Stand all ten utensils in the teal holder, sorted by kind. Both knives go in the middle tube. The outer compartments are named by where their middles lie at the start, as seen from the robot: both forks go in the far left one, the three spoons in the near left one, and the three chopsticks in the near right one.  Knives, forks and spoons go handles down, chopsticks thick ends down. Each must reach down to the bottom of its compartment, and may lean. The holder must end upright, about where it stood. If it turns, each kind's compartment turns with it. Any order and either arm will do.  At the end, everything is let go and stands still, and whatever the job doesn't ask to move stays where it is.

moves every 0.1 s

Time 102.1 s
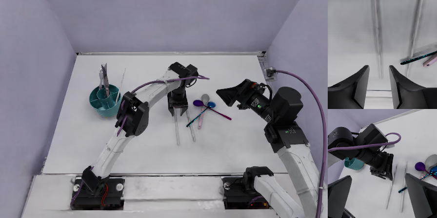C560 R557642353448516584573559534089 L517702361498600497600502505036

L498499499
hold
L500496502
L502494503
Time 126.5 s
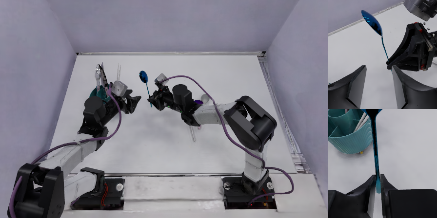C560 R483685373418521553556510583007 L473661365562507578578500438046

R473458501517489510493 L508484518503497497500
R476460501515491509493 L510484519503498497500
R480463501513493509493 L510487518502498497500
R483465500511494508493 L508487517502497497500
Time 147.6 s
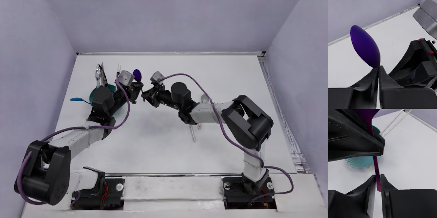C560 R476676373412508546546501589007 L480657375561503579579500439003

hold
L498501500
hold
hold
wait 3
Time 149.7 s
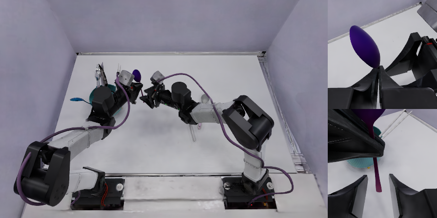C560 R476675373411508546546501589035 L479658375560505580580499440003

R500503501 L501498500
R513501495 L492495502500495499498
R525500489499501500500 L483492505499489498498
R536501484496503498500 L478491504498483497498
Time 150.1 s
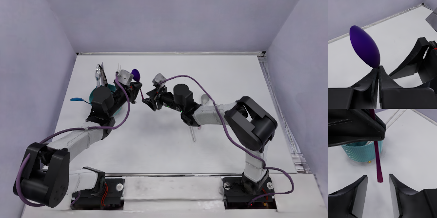C560 R481677370412511546546502589035 L477657375556504583583498444003

R539498487494506498500 L476493503496478497498
R537500492489510497500 L477497501494475497498
R535510495484513494500 L479503500493474497498
R533520497479515492500 L482506499492473497498
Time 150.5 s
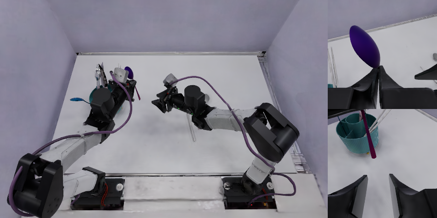C560 R491674367416516551553506585035 L472653375538504592592494462003

R533528498476517490500 L480506499492472497498
R534532498474518489500 L479505499492471497498
R535533498473518488500 L477501499493471497498
R535531497473519488500 L476496499494471497498
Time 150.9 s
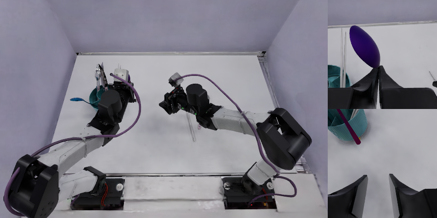C560 R501679365426535557565516574035 L468655375515511598599490486003

R533528498474519489500 L475495498494471496498
R530521499476519490500 L473495497494471497498
R528515501477519491500 L472496496494471497498
R529513501477519491500 L470498495493471497498
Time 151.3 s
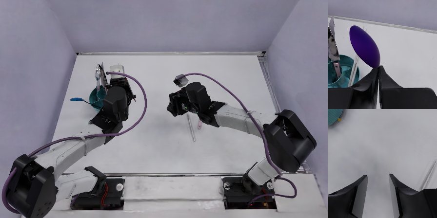C560 R510686363440556558578523558035 L462652374490514599598486512003

R529513500477520491500 L469500494493471498498
R530514499477520490500 L468503493492472498498
R530515497477519490500 L468505492491472499498
R530517497477519490500 L467506491490473499498
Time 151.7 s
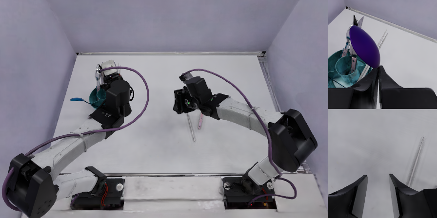C560 R518687363454570554588526540035 L454650373467519592591482536003

R531521496476519489500 L466505491490472499498
R531525495475519488500 L463505490490472499498
R531528493474519487500 L461506489490472500498
R532527492474519487500 L457507487489472501498
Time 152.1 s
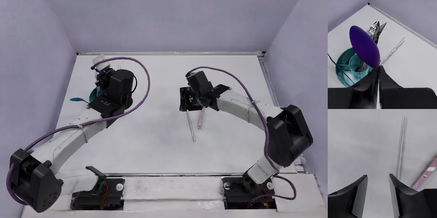C560 R526691362469584545595524520035 L446647373448526581579479557003

R533526492474519487500 L456507486489472501498
R534524491474519488500 L456505485489472501498
R534524491474519487500 L455505484488472501498
R533523489475518488500 L456504482488473502498
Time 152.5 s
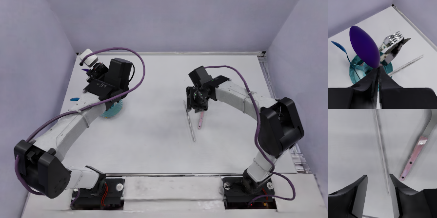C560 R535695361483594530598518500035 L435646373431533564561479576003

R529522489477516489500 L459504481489476503498
R526519489480514490500 L464504480489480504498
R522516490483512491500 L469503481490483504498
R518514492486510492500 L474501483491486505498
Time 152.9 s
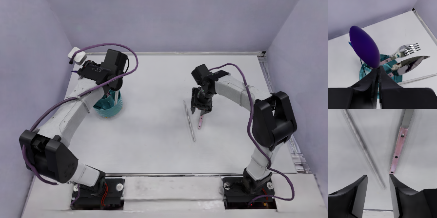C560 R541698359492598518599511487035 L426646371422539549545482587003

R515513493488508493500 L478501485492489505498
R513512494489507493500 L481501486492491506498
R512512495490507494500 L482500488492492506498
R512511497490507494500 L483498490493492506498
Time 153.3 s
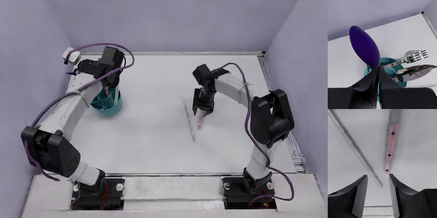C560 R544699358495599511598507482035 L423646369419541542538483591003

R512512496490507494500 L483498490493492505498
R511511497491506494500 L485499490493493506498
R508510496492505495500 L488500490493495506498
R506509496494504496500 L491501491493497506498
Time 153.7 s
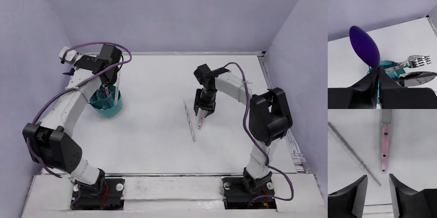C560 R546700358497600507598504478035 L420646369417542537533484593003

R505508498495503496500 L493500492493498506498
R505508498495503496500 L493500493494498506498
R504508498495503496500 L493499493494498506498
R504507498496502497500 L493500494494498506498
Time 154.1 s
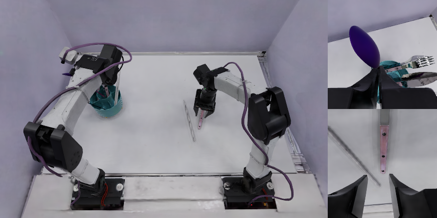C560 R546701358499600505597502477035 L420646368416542535533487594003

R503505498497502497500 L494499495496499505498
R502501499 L496498497498499503498
L498498498
L499498499
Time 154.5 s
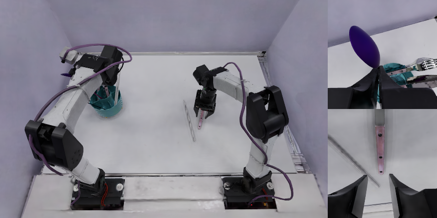C560 R547702357501600503597500475035 L418646367414540533532491594003

L500499500
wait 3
R500506500 L503515502
R501511499 L505529503
R500511499 L505529503
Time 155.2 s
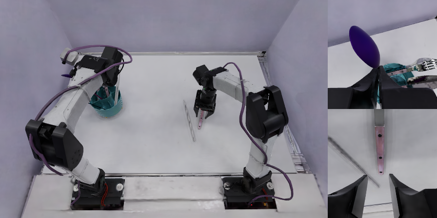C560 R547702357501600503597499475035 L418648367414539532532492594003

R501516499 L505539503
R502520497 L507542505
R502519496 L507537504
R502519496 L508537505
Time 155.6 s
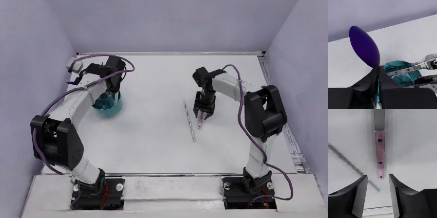C560 R547706357501600503597499475035 L418658367414540531531493595003

R502517498 L509534507
R502517497 L509536505
R502515497 L508529504
R503514497 L508525503
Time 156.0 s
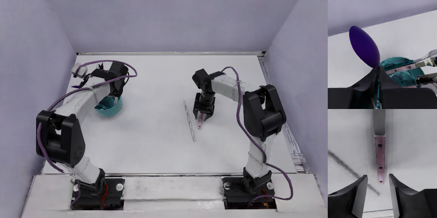C560 R547708357501600503597500475035 L419665368414540531531492595003

R502512497 L508522503
R503512497 L507523501
R503512496 L506524500
R503511496 L506522500
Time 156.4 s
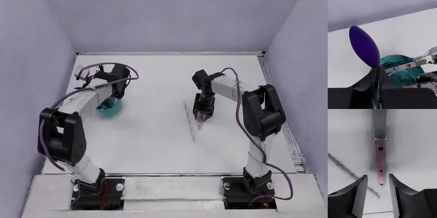C560 R547710357501600504597500475035 L420669368414540532530490595003

R503511496 L505520500
R503511496 L506519500
R503512496 L506519499
R503512495 L505517499
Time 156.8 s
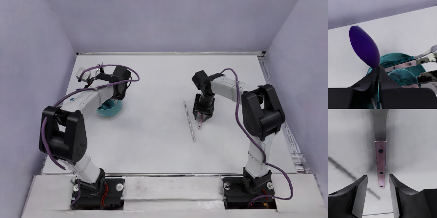C560 R547711357501600504597500475035 L421672369414540532530490595003

R503510495 L505514498
R503509495 L504512498
R503508496 L504511498
R503507496 L504510498
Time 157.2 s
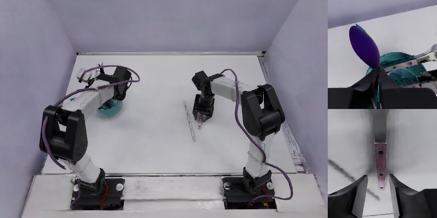C560 R547712357501600504597500475035 L421673369414540532531490595003

R503507496 L504510498
R503506496 L503509498
R502504498 L502506499
R501502499 L500502499
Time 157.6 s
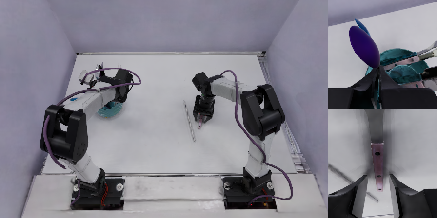C560 R547713357501600503597499475035 L422675369414540533532490594003

R501502498 L500500500
R501502498
R501502498
R501502498
R501502498
R501502498
R501502498
R501502498
R501502498
R501502498499500500464 L500500499500500500540
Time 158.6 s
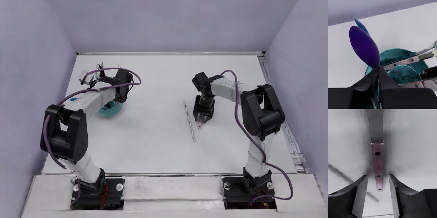C560 R548713356501600503597499475029 L422675369414540533531490594005

R501502498499500500464 L500500499500500500540
R500502498500500501476 L500500499500500500538
R499502499500500501488 L500500499500500500507
R499502499500500501488
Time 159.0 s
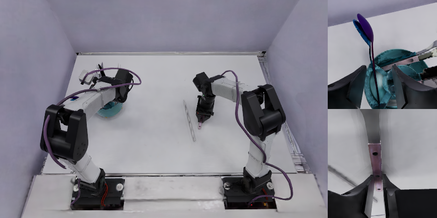C560 R548713356501600503597499474012 L422675369414539533532490594045

R499502499500500500488
R499502499
R499502499
R499502499
R499502499
R499502499
R499502499
R497488499501499501490 L507490498500502500500
R495474500 L515480496501505501500
R487464501507495503490 L522474495502511502500
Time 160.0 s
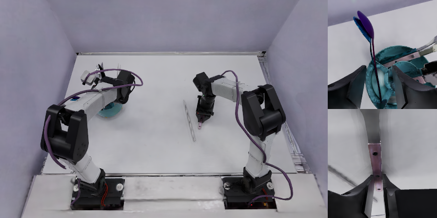C560 R548713356501600503597500474012 L423675368414539534533492594046

R479454505512491506490 L524469496505516502500
R469449509519488509490 L521471497507520502500
R462450510523484511490 L519479498506522503500
R460457510525483512490 L520485505506523504500
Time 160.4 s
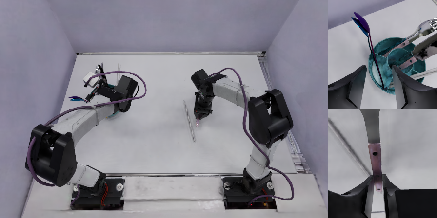C560 R542703356495599515598507484012 L430668363422536552552488585046

R461464511525482512490 L522487510506524504500
R461466514526483512490 L523487513507525503500
R459464517527482513490 L525486514507526502500
R458461518529482514490 L527484515508528501500
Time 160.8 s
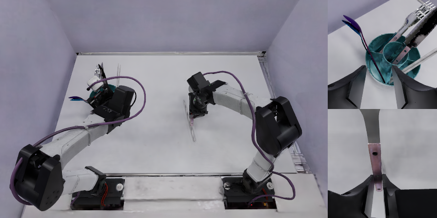C560 R534700357484594530599517501012 L434668362433530568568489573046

R457459519530482514490 L530484515508530501500
R457458519530482515490 L531485514508531501500
R456456520530482515490 L532483514508531501500
R455455520531482515490 L533482514509532501500
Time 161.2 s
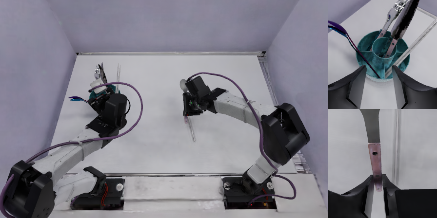C560 R526697359471585544595523519012 L438667362449526582583489555046

R454453519531481516490 L534481513509532501500
R452451518531481517490 L534482511509533501500
R452449518531481518490 L533481510509533501500
R450447517532480518490 L532481509510533502500
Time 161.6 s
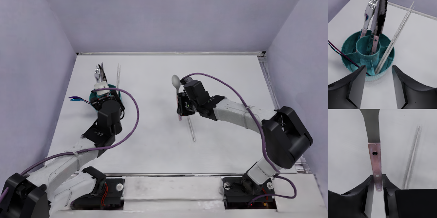C560 R518694362458572555590525537012 L445666362471522593594488532046

R449445515532480519490 L532481508510533502500
R447443514533479519490 L533480507510533502500
R447441514533479519490 L534479506511533502500
R446442514533479519490 L535478505511534502500
